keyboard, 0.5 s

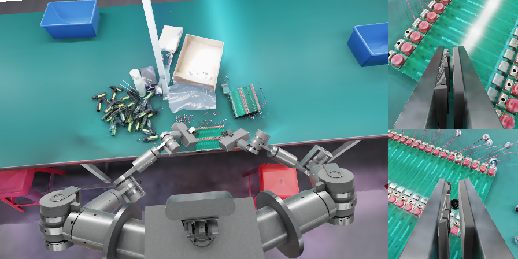R 154 1317 651, -41 63 65, 86 3 51, 6. L -14 1361 674, 58 71 40, 57 0 -82, 3. Camera 1381, -2 89 46, 100 2 0

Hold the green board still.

R> d1 f4 w1 x2 L> x1
